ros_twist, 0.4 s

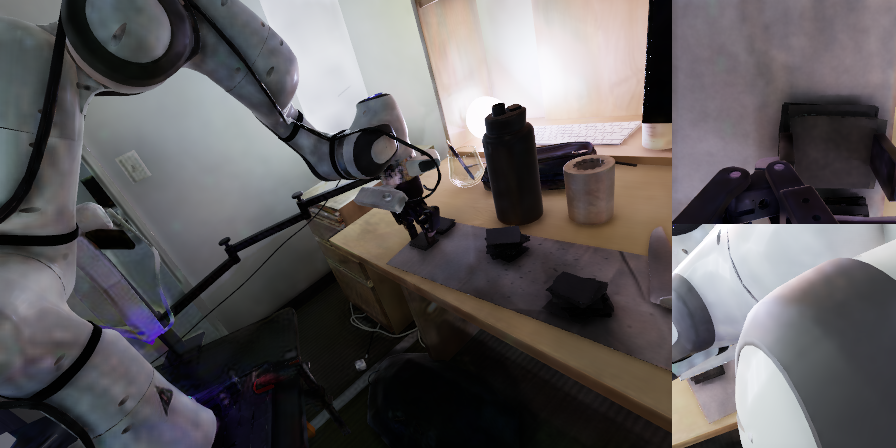R 553 297 17, 1 0 -100, -43 90 0, 49. Camera 387 -373 457, -1 91 -42, 91 -17 -38

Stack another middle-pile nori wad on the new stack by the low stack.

twist: {linear: {x: 0.000, y: -0.002, z: 0.000}, angular: {x: 0.00, y: 0.00, z: 0.00}}
gripper: {position: 0.010}
